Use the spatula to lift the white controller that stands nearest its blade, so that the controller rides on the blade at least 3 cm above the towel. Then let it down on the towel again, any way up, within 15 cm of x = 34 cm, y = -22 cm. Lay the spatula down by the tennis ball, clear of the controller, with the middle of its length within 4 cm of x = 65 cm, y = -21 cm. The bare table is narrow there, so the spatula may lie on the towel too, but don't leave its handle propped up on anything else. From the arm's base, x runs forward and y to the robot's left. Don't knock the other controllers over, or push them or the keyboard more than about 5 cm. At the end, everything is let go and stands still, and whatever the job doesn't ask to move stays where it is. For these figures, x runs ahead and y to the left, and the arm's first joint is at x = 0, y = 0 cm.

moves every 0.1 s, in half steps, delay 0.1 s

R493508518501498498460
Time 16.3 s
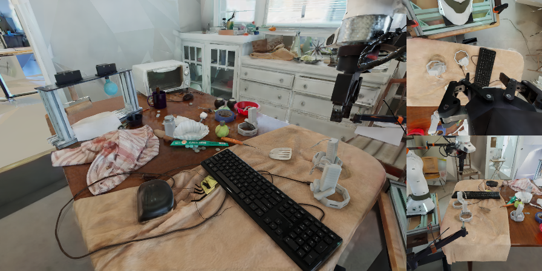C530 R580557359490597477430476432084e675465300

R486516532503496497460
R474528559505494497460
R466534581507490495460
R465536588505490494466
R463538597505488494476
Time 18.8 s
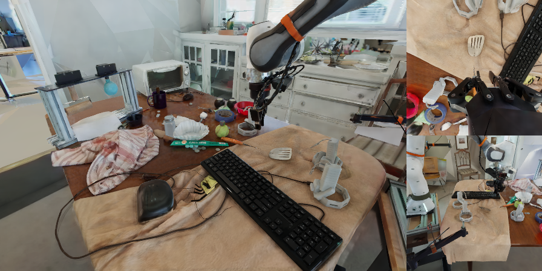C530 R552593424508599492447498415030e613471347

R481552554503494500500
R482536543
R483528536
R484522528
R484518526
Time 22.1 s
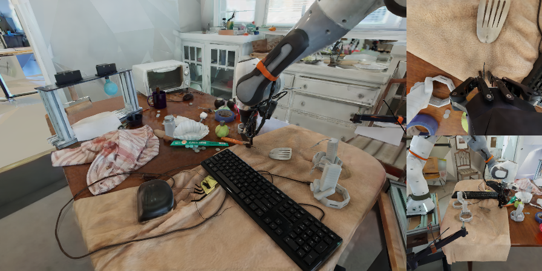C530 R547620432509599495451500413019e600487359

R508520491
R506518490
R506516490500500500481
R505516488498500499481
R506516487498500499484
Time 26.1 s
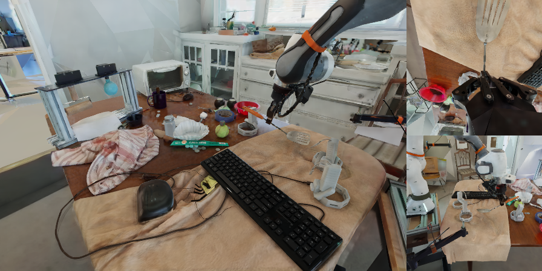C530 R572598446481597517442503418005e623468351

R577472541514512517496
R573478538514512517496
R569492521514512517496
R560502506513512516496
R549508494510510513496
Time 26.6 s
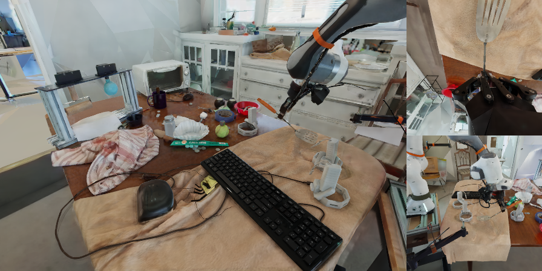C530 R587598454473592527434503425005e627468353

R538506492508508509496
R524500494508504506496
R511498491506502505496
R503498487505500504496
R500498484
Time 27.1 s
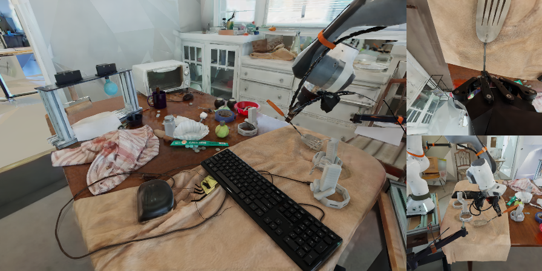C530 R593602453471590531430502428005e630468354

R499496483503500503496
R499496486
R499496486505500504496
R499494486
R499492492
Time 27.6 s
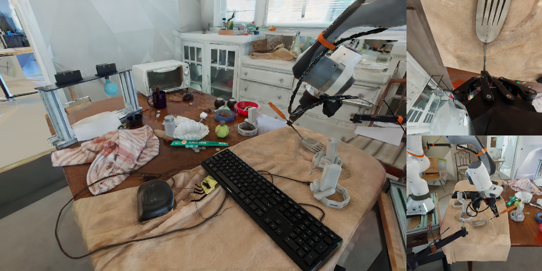C530 R594604450470590532429502429005e630468354

R497488497
R496486499
R494486500
R494486500
R494486500
R496486499
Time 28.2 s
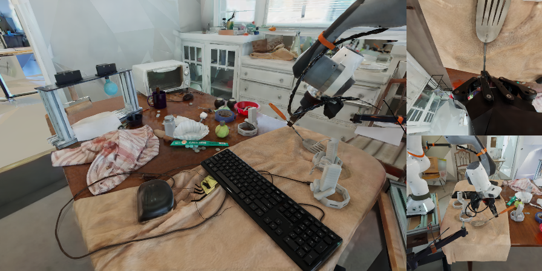C530 R594604449469589533430502429005e631468354

R497486500
R497488500
R500488500
R498492499
R500496497
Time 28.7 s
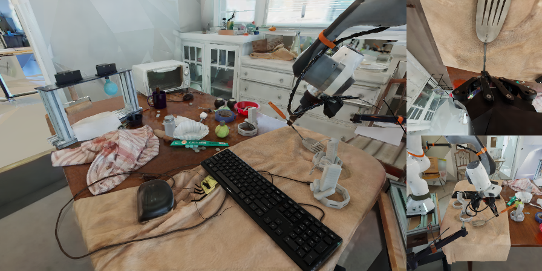C530 R594603449469589534430503429005e631468354

R500500494
R500502494
hold
hold
hold
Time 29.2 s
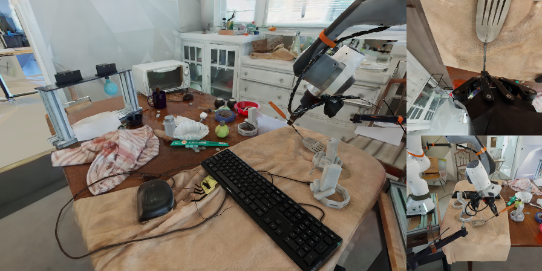C530 R594603449469589534430503429005e631468353

hold
R494508492499500502496
R489516485496500505496
R490518481
R493518481
R497514479
R499512476
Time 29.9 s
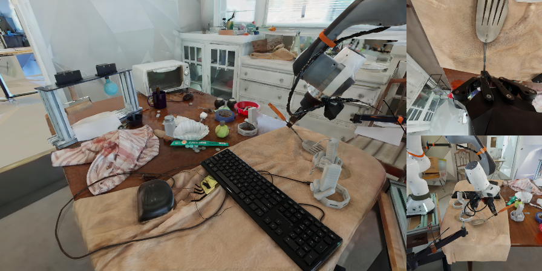C530 R592604446467589533430500429005e631468353

R498512472498498499496
R497510469
R498510472500496497496
R501506480
R503506484
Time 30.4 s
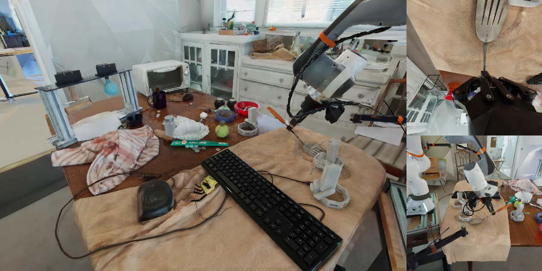C530 R591606441466589531431499427005e631467352

R503506484500498497496
R501506483
R501508480500498497496
R502506486
R503506490
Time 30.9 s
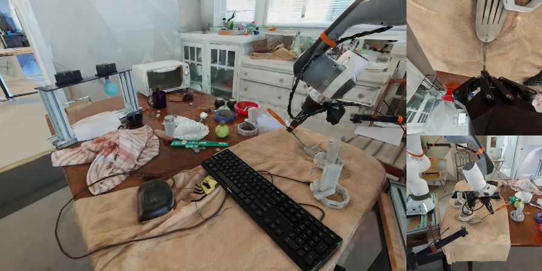C530 R590606439466589530433499426005e631467351

R504506495
R505504497
R506504500
R506504500
R504504501
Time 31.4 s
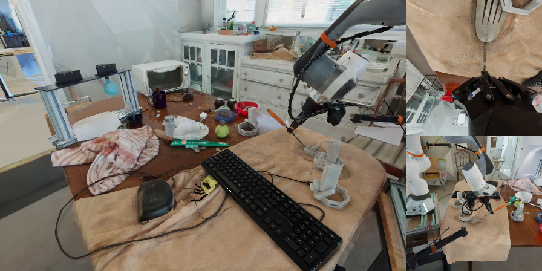C530 R590606438466589530433499426005e631467351

R503502500
hold
hold
hold
hold
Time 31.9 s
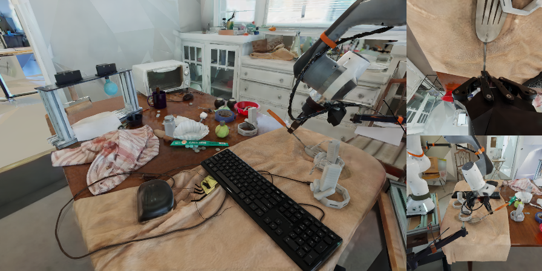C530 R591606437466589530433500426005e631466351

hold
R499504486498496499496
R498504472498494499496
R496506455498490496496
R495506441498490496496
R494502435498490496496
R493500434498490496496
R491498435498490496496
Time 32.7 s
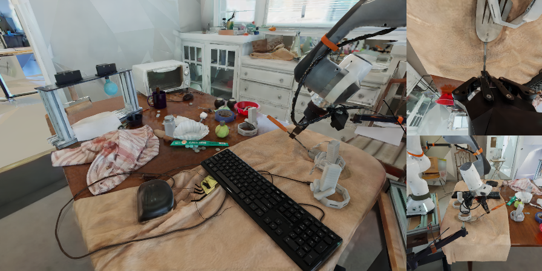C530 R590609428467591527437500422005e631466349

R492498438498492496496
R492494457
R491494461
R491494467501498498496
R490494468
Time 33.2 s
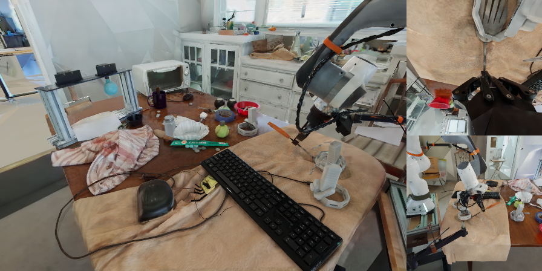C530 R590610420469592524439500420005e630464345

R489494475500498497496
R490494478
R490494481
R490496478
R490496478498502499496
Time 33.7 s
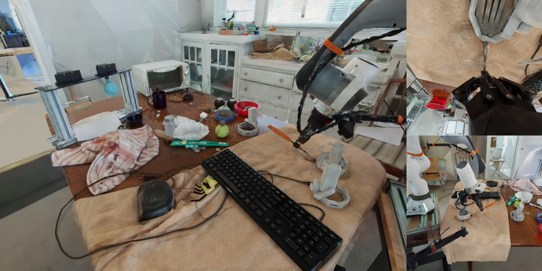C530 R589611416470592524441501419005e630464344

R488496477
R489494483
R490494487
R492494491
R492492494
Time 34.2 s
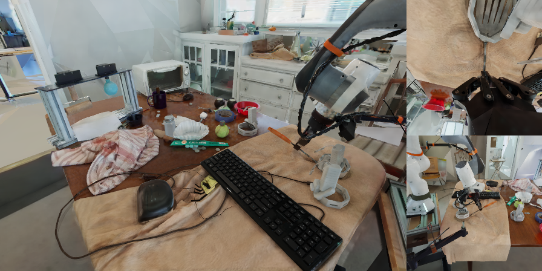C530 R589611414471593523442502419005e629464343

R491492495
R491492495
R491492495
R493492499
R497494503
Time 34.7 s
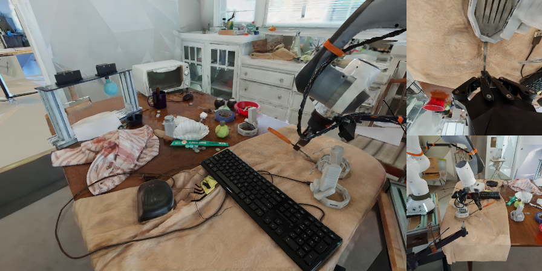C530 R588611413471593523440501420005e629463343

R500496506
R503498505
R505502504
R503502503
hold
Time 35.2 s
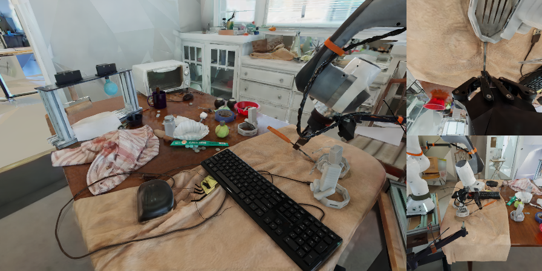C530 R588610413470593524440501420005e629463342

hold
hold
hold
hold
R500502500496500502496
R502502501492500506496
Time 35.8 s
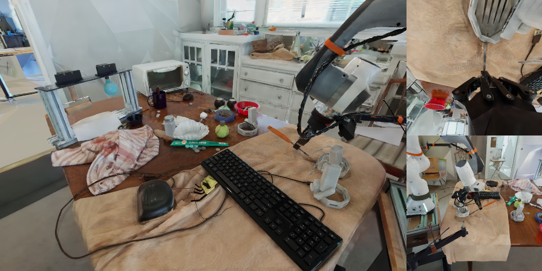C530 R588610413471593524440501420005e630463342

R503500503488500511496
R503498503484500516496
R505494504485500518496
R505490507483500520496
R504488511485500521496
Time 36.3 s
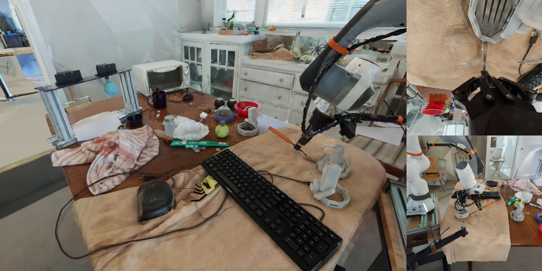C530 R589611413465592516441491420005e632463342

R503488513485500521496
R498478514483502520496
R497468516483500517496
R494450516483502511496
R494436516482502509496
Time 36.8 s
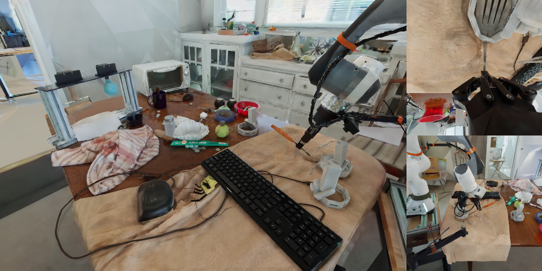C530 R591610414457590507442479421005e635462342

R493434512485502506496
R494438510488502505496
R496456507492502504496
R498472506493502505496
R498484506496502505496
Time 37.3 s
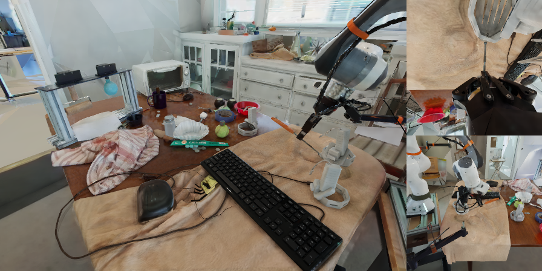C530 R590601415457590501442473423005e638460337

R499492504
R500492506
R499492507
R499492507
R496494507
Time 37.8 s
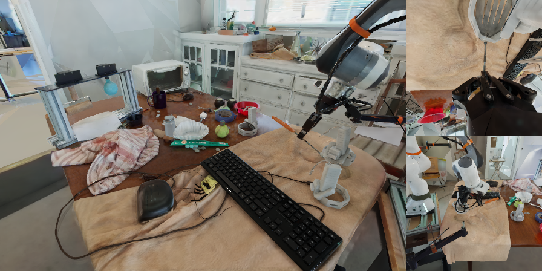C530 R590600415456590500441471424005e638460336

R496496505
R494498500
R496500499
R496500499
hold
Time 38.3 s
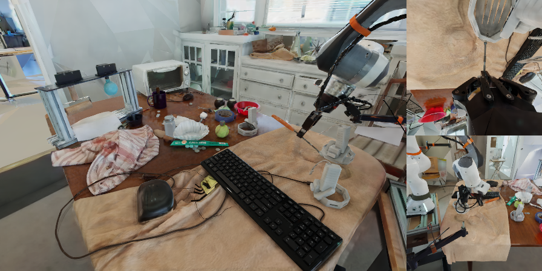C530 R590599416455589500442470424005e638460336

hold
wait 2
R500516506503500500496
R497530510506498500496
R496544515510498498496
R496556520511498496496
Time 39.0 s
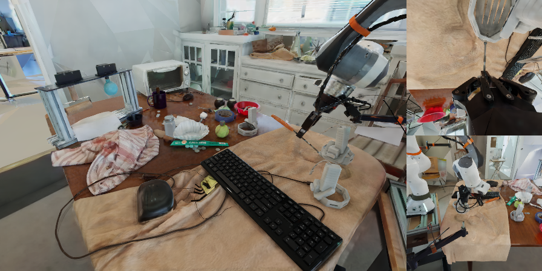C530 R589600416454589501442471424005e638461337

R496560520511498496496
R496556520509500495496
R495548519512500492496
R494542516516500490496
R493532512513498490496
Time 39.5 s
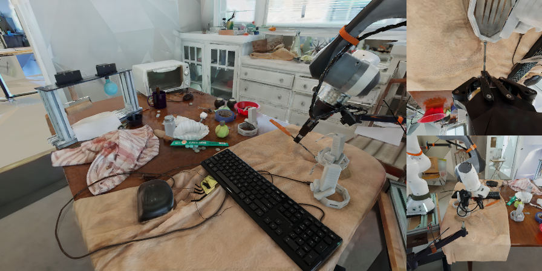C530 R589607418455589505442475423005e636462342

R495524506513498490496
R496520505515500489496
R499516502516500487496
R500518497517500486496
R502518491516498484496
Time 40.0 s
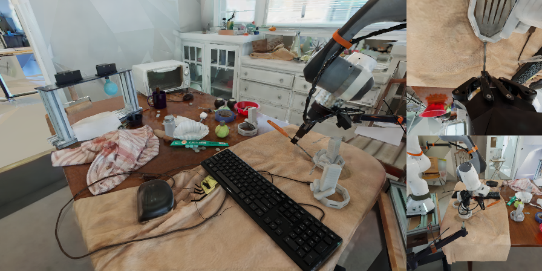C530 R587608419459590511441483421005e634463344

R506518490517498483496
R507518488517500483496
R507518488517500483496
R507518488514500483496
R510518488514498483496
